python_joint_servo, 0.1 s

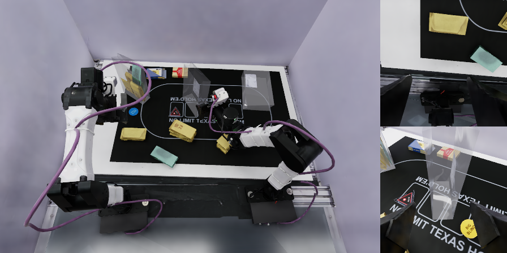R joints 35 96 36 55 12 1, 395 -69 152, 92 39 -9, 39 -92 0, 86. L joints -1 79 89 -76 1 1, 266 305 254, 41 0 -91, 0 -100 0, 86. Camera -147 67 933, 48 -6 -88, -8 -100 2
right.servo_j([0.615, 1.683, 0.632, 0.958, 0.215, 0.015])
right.gripper.move(0.086)
left.servo_j([-0.017, 1.381, 1.550, -1.330, 0.016, 0.017])
left.gripper.move(0.086)

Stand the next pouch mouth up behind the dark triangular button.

right.servo_j([0.601, 1.746, 0.706, 0.947, 0.197, 0.018])
